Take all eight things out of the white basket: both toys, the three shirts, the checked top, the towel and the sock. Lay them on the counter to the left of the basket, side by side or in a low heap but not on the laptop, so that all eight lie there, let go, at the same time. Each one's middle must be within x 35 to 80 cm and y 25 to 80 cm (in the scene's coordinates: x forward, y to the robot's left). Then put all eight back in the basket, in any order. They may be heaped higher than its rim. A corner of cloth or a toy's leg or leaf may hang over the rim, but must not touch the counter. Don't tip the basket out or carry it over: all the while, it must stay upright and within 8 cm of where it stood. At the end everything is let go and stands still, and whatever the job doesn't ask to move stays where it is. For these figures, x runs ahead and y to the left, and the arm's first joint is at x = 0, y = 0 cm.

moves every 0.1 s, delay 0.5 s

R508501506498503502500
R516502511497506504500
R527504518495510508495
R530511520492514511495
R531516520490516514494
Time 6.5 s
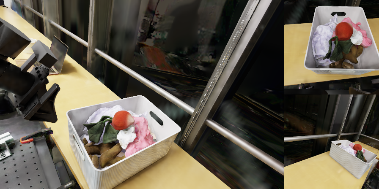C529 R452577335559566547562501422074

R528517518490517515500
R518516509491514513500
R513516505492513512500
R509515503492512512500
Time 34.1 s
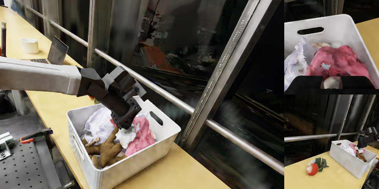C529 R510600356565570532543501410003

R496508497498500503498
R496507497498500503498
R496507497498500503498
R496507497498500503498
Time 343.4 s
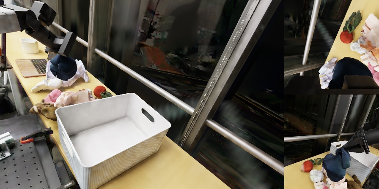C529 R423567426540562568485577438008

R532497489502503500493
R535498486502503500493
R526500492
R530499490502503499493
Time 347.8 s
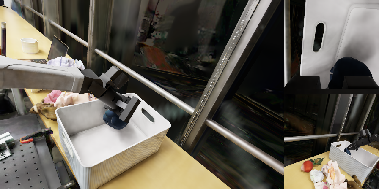C529 R498601389552569550463571441008

R509538509
R510532508
R510527507
R510527507
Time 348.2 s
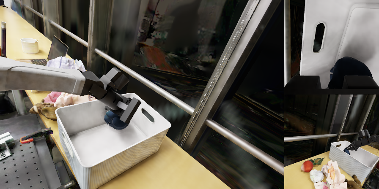C529 R499602390553568551463572441008

R510527507
R510527507
R508526506
R505520504
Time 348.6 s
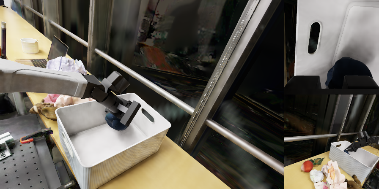C529 R499605390552569550462571440008

R503510502
R502501501
R502499501
hold
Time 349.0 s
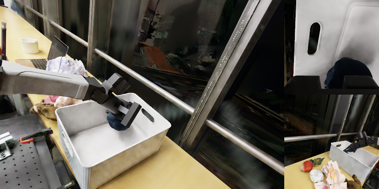C529 R500608391552569550463572441008

R499502499
R499502499
R499502499
R499502499
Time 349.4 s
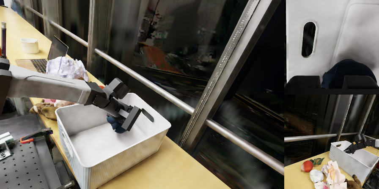C529 R501612392553568551464572441008

R499502499
R499502499
R499502499
R499509499
R499516499
R499515499
R501510500
R502503501501500500540
R502500501501500499540
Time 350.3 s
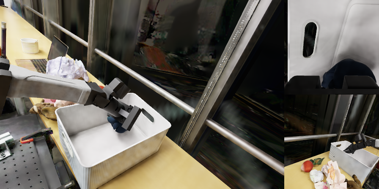C529 R502612392553568551464572441008

R502500501501500499540
R501501501501500500522
hold
hold
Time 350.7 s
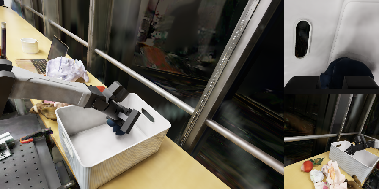C529 R501615391552569550463571441013

hold
hold
hold
R494488496
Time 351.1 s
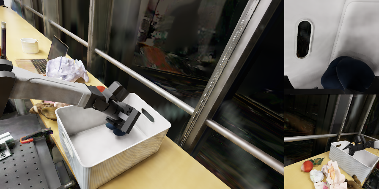C529 R501615392553568551463572441055

R489476491
R482458485498499499500
R477437480497498497500
R473417479493495492500
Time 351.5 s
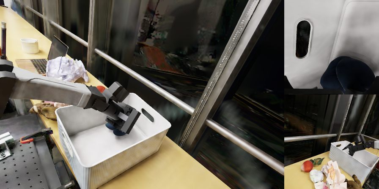C529 R501616392552568551463572441056

R481424484495495491500
R478425482491493489500
R473432483486491488500
R464434480481489488500
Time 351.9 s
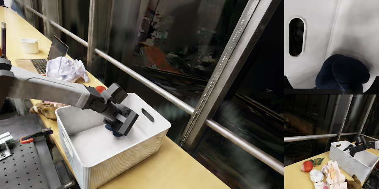C529 R498616389550571549461569439056

R455435483479487487500
R450436484478487486500
R447448486478489486500
R447461487478490487500
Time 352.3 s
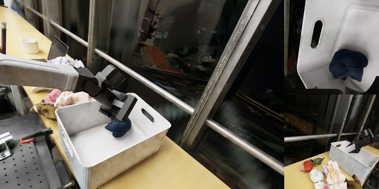C529 R492598385551571548469567433056

R457472485481493490500
R461477486482495490500
R462477488483495490500
R464475489485496489500
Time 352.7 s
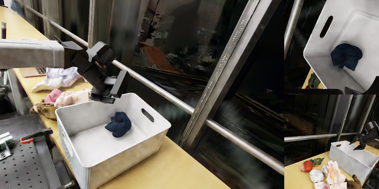C529 R481586385552574543483558420056

R460473493486494489500
R459473494486494489500
R464473492487495490500
R465480492486495490496
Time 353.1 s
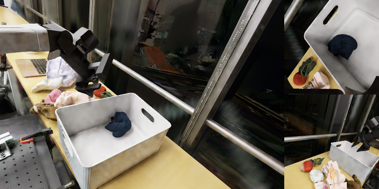C529 R467584386553578534495542410056

R466492492484496491500
R469502491483496492500
R471512492482497493500
R476515492483498494500
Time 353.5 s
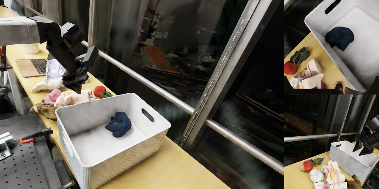C529 R453584388555580526505528404056

R481514492485500494500
R486509493488501495500
R490503494492501495500
R494497495495501495500
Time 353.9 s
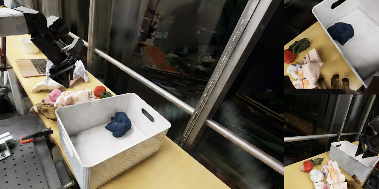C529 R440584390558579521514515402052

R496495495496501495500
R497496495496501495500
R497497496496501496500
R496497497497500496500
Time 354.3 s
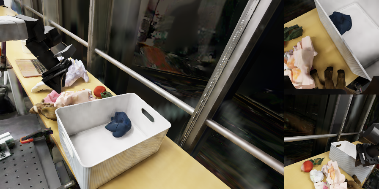C529 R432593390559581509517498401052

R496495498498500496500
R496494498498500496500
R498494497498500496500
R500494497498500496500
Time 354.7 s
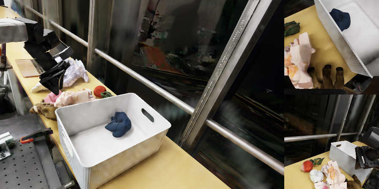C529 R430596390560580505517494402052

R501492497499501497500
R501491496499501497500
R501490496499500497500
R501488497500500497500
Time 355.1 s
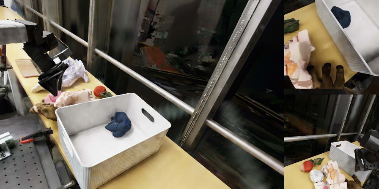C529 R429597390560580504517492402052

R501488499501500497500
R501491500
R500494499
R500496499
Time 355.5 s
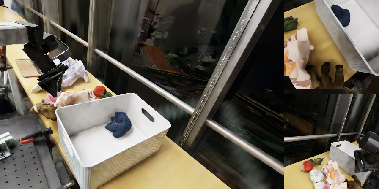C529 R429598390560580502517490402052

R500497499
R500497500
R500497500
R500497500
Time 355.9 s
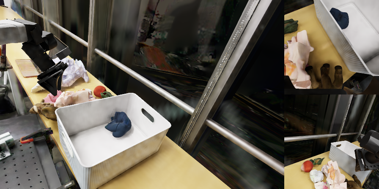C529 R429596389562578502517490402052

R500497500
R500497500
R500497500
R500497500
R500498500
R500497500
R500498500
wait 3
R500502500
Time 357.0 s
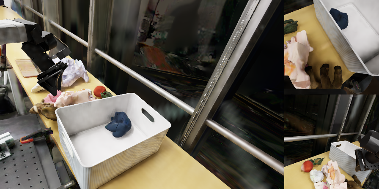C529 R429596389562578502516489402052

R500502500
R502515502499497502500
R504527504498494504500
R505539506497491506500
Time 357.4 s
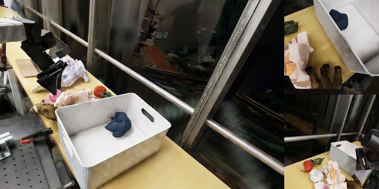C529 R429595389563578503516490402052

R507544511498489508500
R507530511500491507500
R508530513501492506500
R506534514501491506500
R504533510500492505500
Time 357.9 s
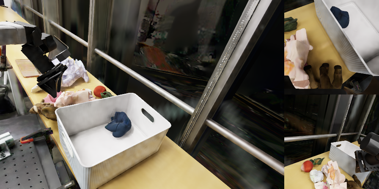C529 R429602389561579502520487403052

R503536507498493505500
R504534507499495505500
R504536507499496504500
R503532504497497504500
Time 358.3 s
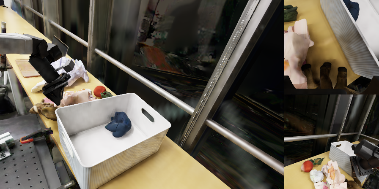C529 R431611391557582506527489404052

R502533502496497504500
R502532501496498503500
R502533500496498503500
R502533498495498503500
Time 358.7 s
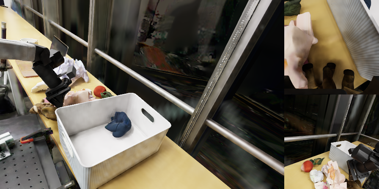C529 R432616392554584509531491405052

R502532498495498504500
R502531498495498504500
R502531497495499503500
R501532497495499503500
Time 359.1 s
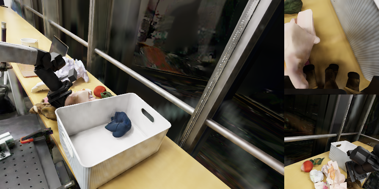C529 R432620393553584511532492406052

R501530496495499503500
R501527496495499503500
R501524496495499503500
R500523496495499503460
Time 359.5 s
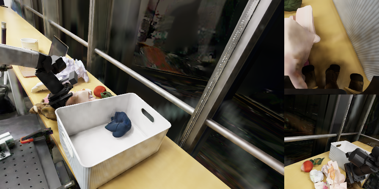C529 R433623394553584512533493406052

R500523495494499503460
R500521495495499503463
R497518495495499503483
R492517494494498505500
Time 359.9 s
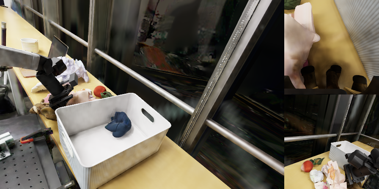C529 R433625394553584512533493406052

R491511494495498504500
R491507494496498504500
R491506494496498504500
R491505494497499503500
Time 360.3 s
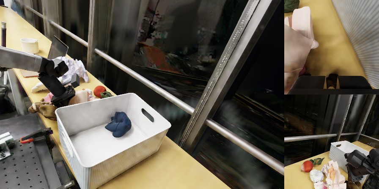C529 R436627394554583511531492405000

R492505495497499503500
R493505496498499503500
R493504496498499502500
R493504496498499502500
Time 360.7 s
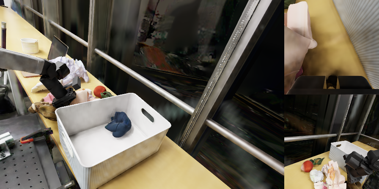C529 R436629394554584510532491406000

R494504496498499502500
R493505496498499502500
R493504496498499502500
R494504496498499502500
R494504496498499502500
R493504496498499502500
R494504496498499502500
R494504497498499502500
R498497498498500502500
R502489500498500502500
R503475501499500503514
R505462502501500502508
R503447502504500501518
R502434505507499500506
R499427504509498499523
